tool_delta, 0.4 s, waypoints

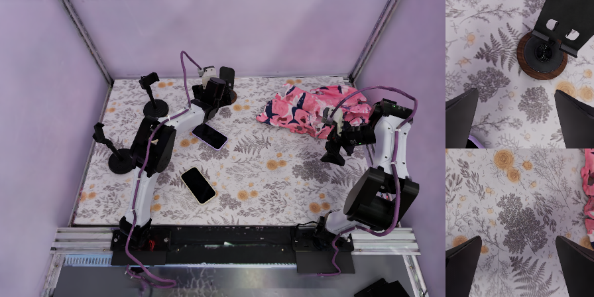R 314 771 442, -65 70 29, 39 -1 92, 86. L -63 861 741, -1 49 87, 99 -13 9, 86. Camera 955, -3 87 50, 100 3 0

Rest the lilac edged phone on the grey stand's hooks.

R500500500500500500501 L478465463533474473500
